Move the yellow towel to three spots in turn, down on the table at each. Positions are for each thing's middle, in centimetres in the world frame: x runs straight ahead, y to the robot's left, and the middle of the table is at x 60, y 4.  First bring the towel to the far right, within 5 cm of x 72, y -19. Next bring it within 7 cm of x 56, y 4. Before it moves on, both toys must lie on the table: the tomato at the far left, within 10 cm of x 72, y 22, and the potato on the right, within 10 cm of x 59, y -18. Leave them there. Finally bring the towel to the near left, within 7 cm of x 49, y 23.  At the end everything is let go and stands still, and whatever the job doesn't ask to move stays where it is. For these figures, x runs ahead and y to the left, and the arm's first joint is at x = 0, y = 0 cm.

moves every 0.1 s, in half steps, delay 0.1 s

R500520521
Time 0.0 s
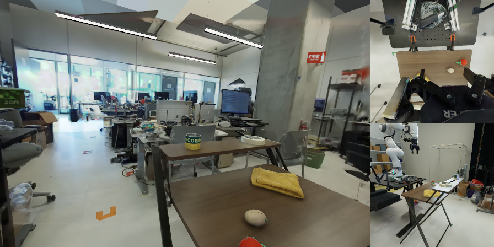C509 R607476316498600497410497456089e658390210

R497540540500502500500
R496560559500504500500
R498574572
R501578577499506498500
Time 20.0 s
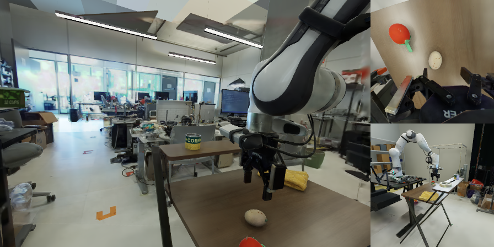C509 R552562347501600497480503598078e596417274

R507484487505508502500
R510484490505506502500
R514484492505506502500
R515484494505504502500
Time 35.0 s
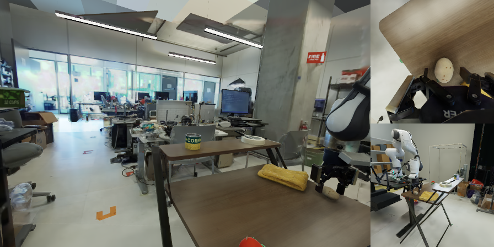C509 R638579378500600500400500502075e641425305

hold
hold
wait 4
R504474498
R504448498
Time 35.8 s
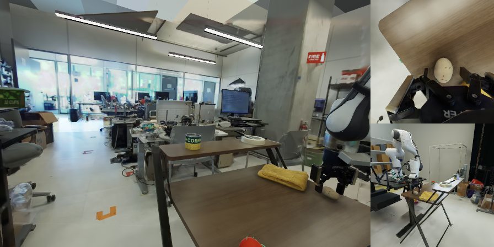C509 R637579378500600500400500502075e640425304

R495410507
R489378513500498500500
R476388531498498501506
R466410546498496501506
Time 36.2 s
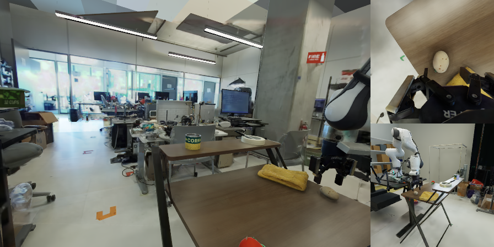C509 R636569381500600501400500501076e640420302

R463442554497496499505
R460474569
R458494582
R460506590498498496500
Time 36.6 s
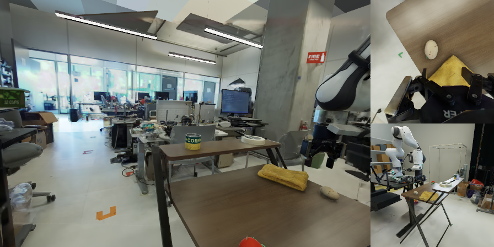C509 R630558388499600501400499499081e638417299

R462516593498498496507
R465520591498498496507
R470520584499498498505
R476520574
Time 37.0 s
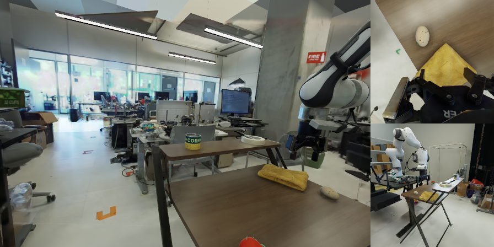C509 R623557398499600500400499497089e636422303

R484518559
R488516550
R489514542
R490512537499500498500
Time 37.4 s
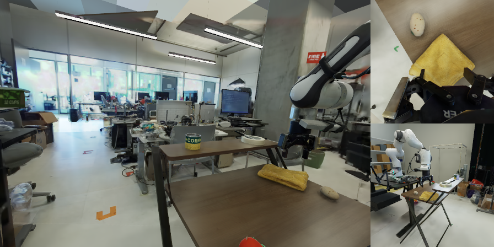C509 R620558405499600501400499496089e634428306

R491512534
R492512532
R492512532
R494512531
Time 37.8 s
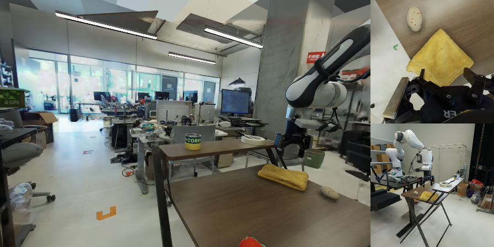C509 R619558408499600501400499496089e633431307

R496512527
R500512521
R501512515
R504512512
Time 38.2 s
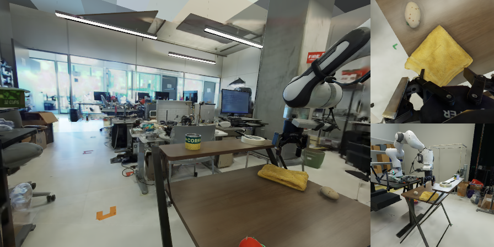C509 R617558410499600501400499495089e633433308

R504510512
R503510510
R503510510
R502508508
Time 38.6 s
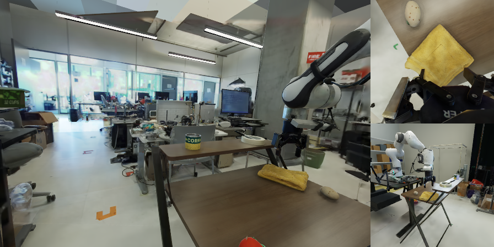C509 R618559411500600501400500496089e633434308

R502504504
hold
hold
hold
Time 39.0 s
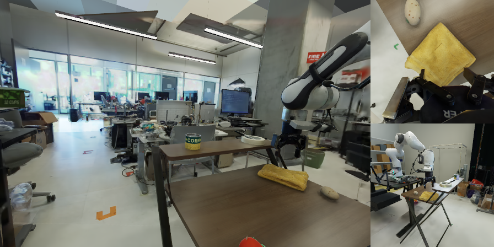C509 R618560412501600500400501496089e633436309

hold
hold
hold
hold
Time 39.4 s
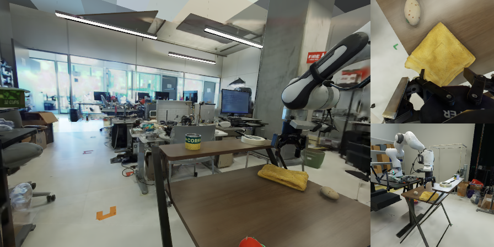C509 R618560412500600500400500497089e633436309

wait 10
R498518505
R496538514
R495566521
R493592529
R493582533502502499500
R491580534
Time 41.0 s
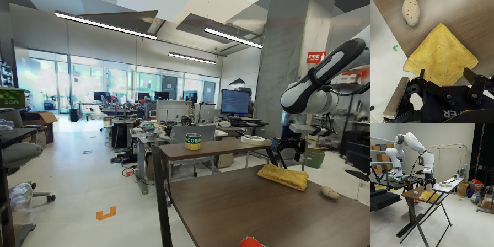C509 R618566411500600498400500496089e633439311

R492572536
R493564533505502502500
R495560532507502501500
R494554531507502501500
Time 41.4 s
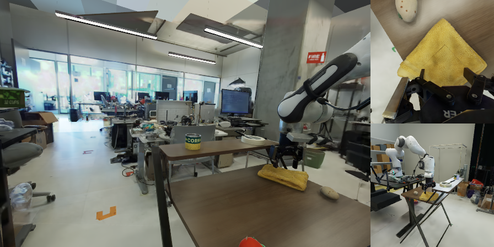C509 R618574412501600497400501496089e633447313

R494548531507502501500
R496538530507502501500
R496532530507502501500
R495522528507502501482
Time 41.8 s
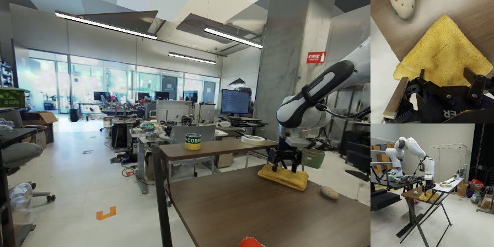C509 R618578412501600497400501496089e632450314

R496514527507502501482
R495510525505502502468
R496508522505502502477
R498508517504502500467
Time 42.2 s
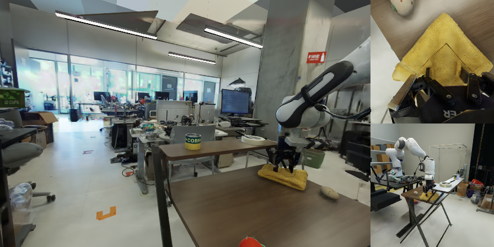C509 R617577414501600499400501496063e632451314

R498522505503502501477
R499532498500502500467
R501540493498502501477
R501540493498502501468
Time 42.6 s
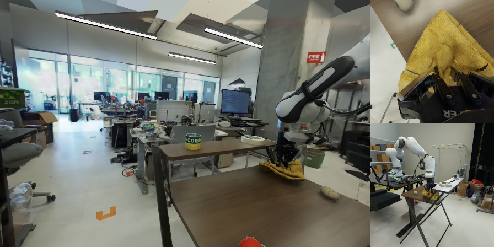C509 R617573416500600501400500496028e633449314

R496536493498502501477
R497538490497502499485
R499536489497502499489
R499514489497502499489
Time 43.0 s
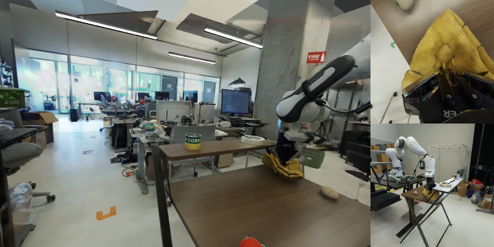C509 R617573417500600501400500496011e633449313

R499494489497502499489
R499464489
R499436489
R499444489
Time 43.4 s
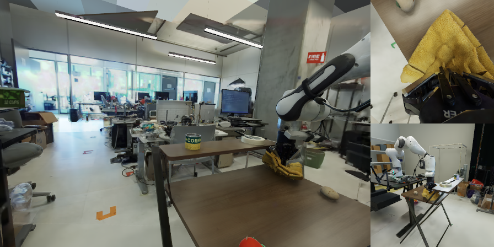C509 R617570417500600501400500496011e633447313

R499458489
R499482489
R499498489
R499504494
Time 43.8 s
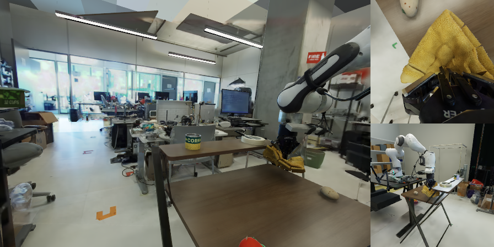C509 R617564416500600500400500496011e633443312

R497504495
hold
hold
R497498504
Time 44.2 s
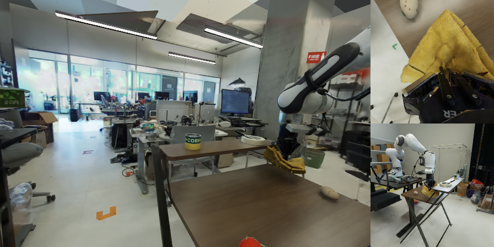C509 R617564415500600499400500496010e633442312

R500498504
R502500504
R504500503
R504502503
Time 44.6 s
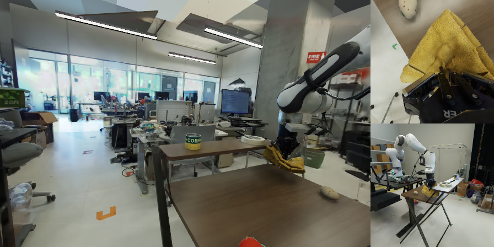C509 R617564415500600500400500497010e633442312

hold
hold
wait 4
R484500479500504500490
R471500459500508500490
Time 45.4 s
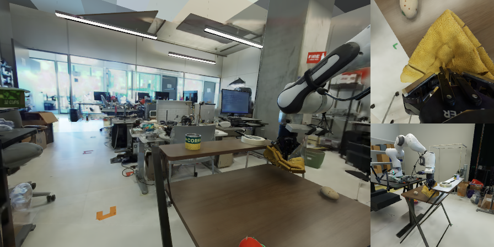C509 R617564415501600500400501497010e632442311

R456496435500512500490
R447492419500516500490
R449486414498516501490
R451480408498516501490
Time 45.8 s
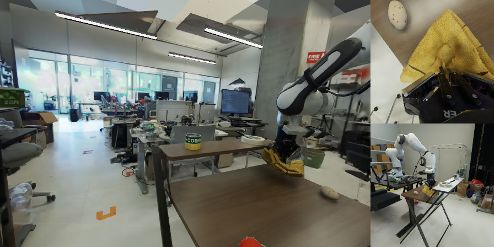C509 R610565408501600501400501503010e629437309

R452478408498516501490
R452476408500516500490
R466478429500512500490
R465478430500512500490
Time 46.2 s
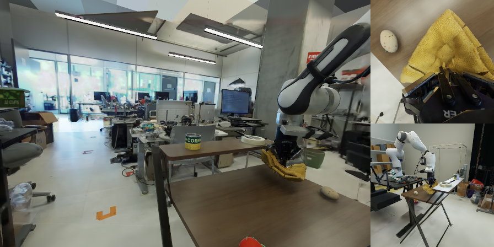C509 R603563396501600500401501511010e625428304

R461476428500514500490
R456474422501516502490
R461478437501512502490
R459478433499512503490
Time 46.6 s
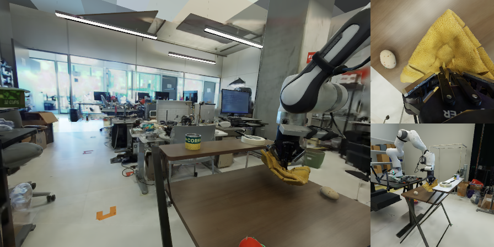C509 R597561386501600500402501518010e622422299

R459480431498512501490
R453480425500514500490
R460482442500510500490
R456488440501512502490
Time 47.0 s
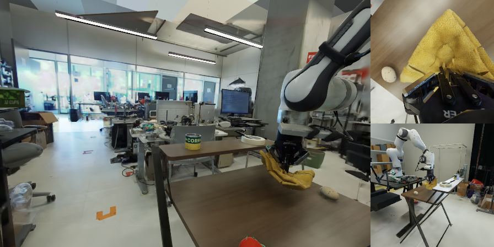C509 R591560376501600500403501525010e620417294

R454496436501514502490
R451502431501514502490
R460500447500510500490
R467516461500506500490
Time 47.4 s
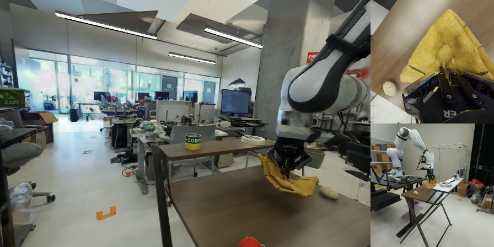C509 R585560366501600500405501531010e617414289

R477526478
R482534487
R483538493501502502490
R480538497
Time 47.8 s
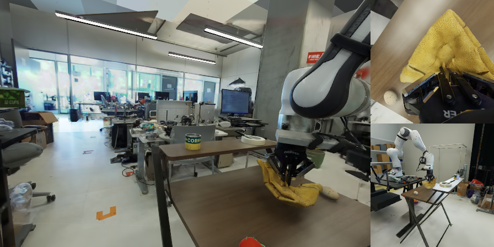C509 R582563361501600500406501534010e615414288

R479538502
R478534505
R479532507
R478530510
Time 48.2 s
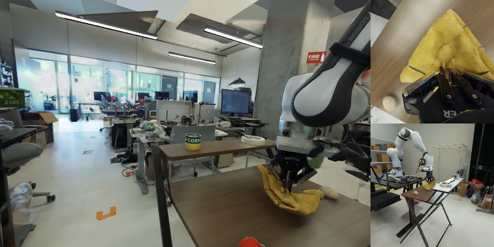C509 R582567359501600500406501534010e613416289

R476530511
R476526511
R474522512
R474516514
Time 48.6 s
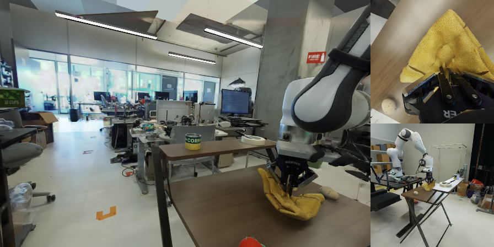C509 R583570359502600500406502535010e613417290

R474512514
R472512515
R472512515
R475512513
